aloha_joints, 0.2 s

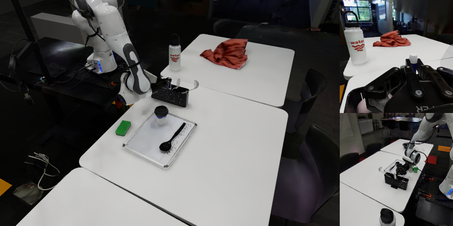R joints -44 47 10 -127 74 101 7, 464 9 159, 38 92 -8, 93 -38 0, 17. Camera 943 -1058 929, -30 68 -67, 92 40 0
[-0.767, 0.814, 0.180, -2.209, 1.286, 1.765, 0.128, 0.19]

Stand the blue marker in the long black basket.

[-0.754, 0.855, 0.169, -2.186, 1.279, 1.792, 0.121, 0.00]
